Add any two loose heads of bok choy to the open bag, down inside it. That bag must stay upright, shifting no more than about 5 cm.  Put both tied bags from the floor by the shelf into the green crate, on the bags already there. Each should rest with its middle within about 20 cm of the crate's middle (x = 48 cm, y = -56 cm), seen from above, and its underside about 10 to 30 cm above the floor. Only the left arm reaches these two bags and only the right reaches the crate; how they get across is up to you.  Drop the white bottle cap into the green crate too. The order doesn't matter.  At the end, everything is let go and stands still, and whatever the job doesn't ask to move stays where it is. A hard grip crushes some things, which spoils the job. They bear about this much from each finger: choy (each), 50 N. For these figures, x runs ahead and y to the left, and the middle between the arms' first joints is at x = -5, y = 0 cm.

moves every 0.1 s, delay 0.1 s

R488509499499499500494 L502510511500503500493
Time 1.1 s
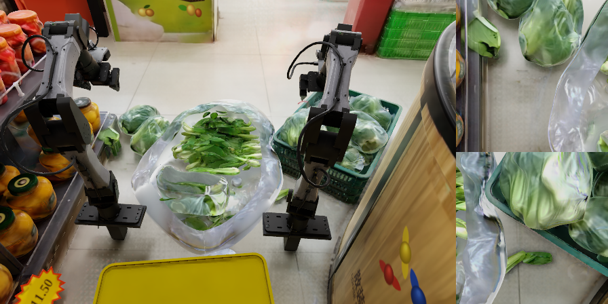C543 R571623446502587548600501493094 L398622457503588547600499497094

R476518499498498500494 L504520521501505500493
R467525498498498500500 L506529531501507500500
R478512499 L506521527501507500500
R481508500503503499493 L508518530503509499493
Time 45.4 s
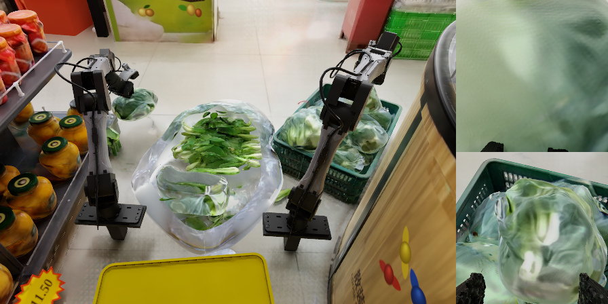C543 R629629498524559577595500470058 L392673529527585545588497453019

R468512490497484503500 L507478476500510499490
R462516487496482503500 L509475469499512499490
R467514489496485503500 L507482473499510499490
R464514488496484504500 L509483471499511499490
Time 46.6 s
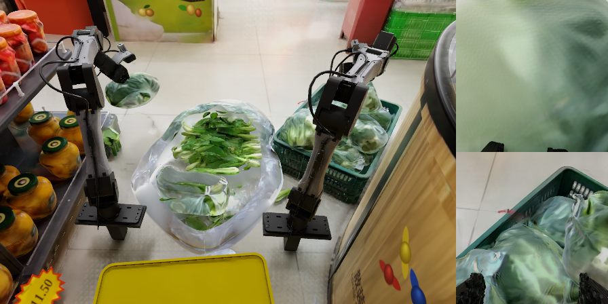C543 R607624490495555583599495510058 L400645509539583540572501430019

R452522488492481507500 L533496473497516495490
R447522487492479507500 L541498471496519495490
R454521488492483507500 L538503475495516494490
R454521487492483507500 L542506475494516494490
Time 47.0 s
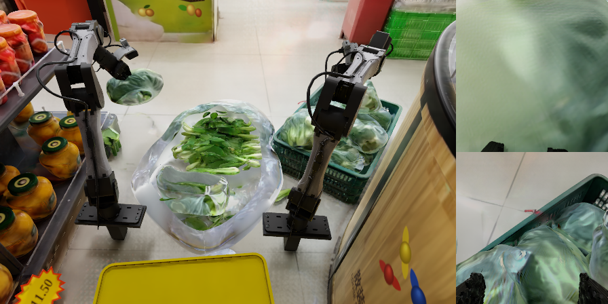C543 R597624489481555581596494526058 L408637502544582537561503421019

R452521486492482507500 L543509476494516494490
R447521485492480507500 L547511475494517494490
R454521486491483508500 L540514479493514494490
R454520485491483508500 L542515478493515494490
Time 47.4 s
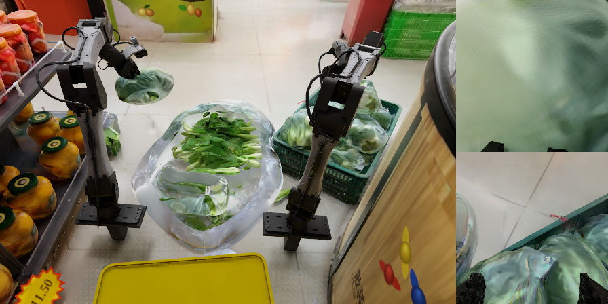C543 R589624488472556578592493538058 L418634498549581533551504414019

R453519484491482507500 L542514478493515494490
R448517483491480507500 L546514476493516495490
R454515484492483507500 L539514480492514494490
R455513484492483507500 L542515479492514494490
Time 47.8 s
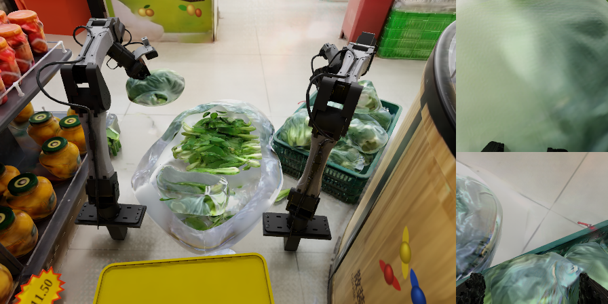C543 R579626486461557572586493551058 L429633494554580527540504408019

R454511484492482507500 L542515478492515494490
R449510483492480507500 L546515477492516495490
R457509485493483507500 L539515479492514495490
R458511485492483507500 L542516479492513495490
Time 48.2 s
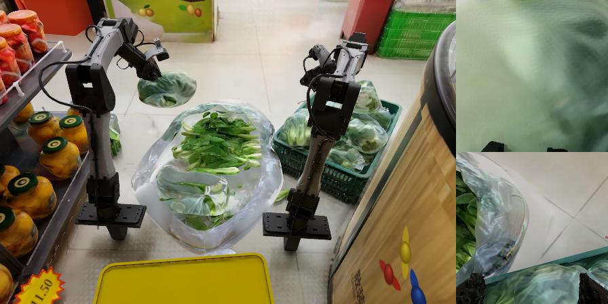C543 R569626484451558565577493564058 L441632490558579520528504404019

R457512485491482507500 L543517481492513495490
R452512486491480507500 L546518482492513495490
R459515488490483507500 L539518485492511495490
R458521488488484508500 L541521488492510495490
